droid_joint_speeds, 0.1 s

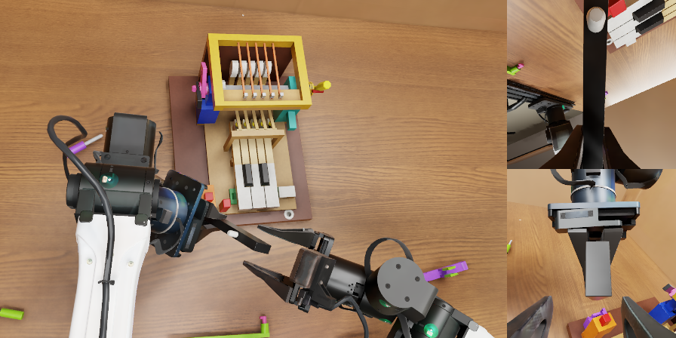R joints 50 58 32 11 -14 -22, 200 53 255, 41 88 -23, 89 -34 31, 51. L joints -4 84 70 -72 45 -67, 249 108 212, -2 -71 -70, 87 -35 33, 13. Camera 140 206 860, 27 -23 -93, -6 -97 23

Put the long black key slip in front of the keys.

[-0.01, 0.01, -0.01, 0.04, -0.01, 0.00, 0.45, 0.00, 0.00, 0.00, 0.00, 0.00, 0.00, 1.00]
